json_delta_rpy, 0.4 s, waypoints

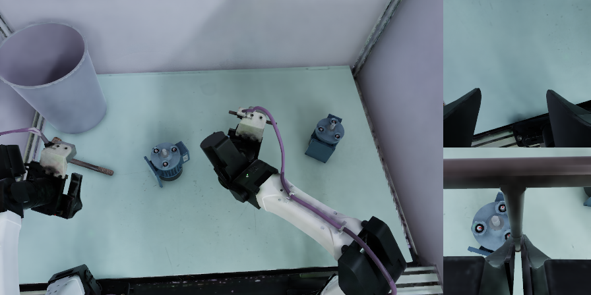R 374 -90 196, 88 -27 -38, -28 -96 3, 7. L 199 355 175, 48 -12 -87, -25 -97 0, 70. Camera -41 -21 926, 47 0 -88, 4 -100 2

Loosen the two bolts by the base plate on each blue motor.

{"right": {"position": {"x": 26.2, "y": 5.2, "z": 4.5}, "rotation": {"roll": 5.8, "pitch": -5.0, "yaw": -7.6}, "grip": 0.00}, "left": {"position": {"x": -0.2, "y": -0.1, "z": -0.1}, "grip": 0.78}}
